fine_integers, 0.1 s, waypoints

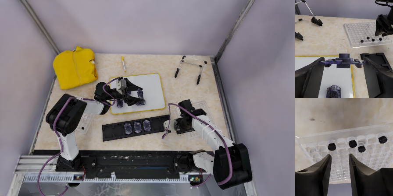R 199 -291 46, 11 3 -99, 97 20 11, 30. L 341 -25 166, 10 -99 10, -99 -10 3, 64. Camera -82 -48 931, 46 -2 -89, 0 -100 2
19940,-29114,4566,19394,23860,1358,3032,34147,-2546,16647,12197,-10695,13064,6437

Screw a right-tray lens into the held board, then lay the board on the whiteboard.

19379,-29305,3146,19698,24230,447,3002,34150,-2547,16654,12220,-10683,13122,2368
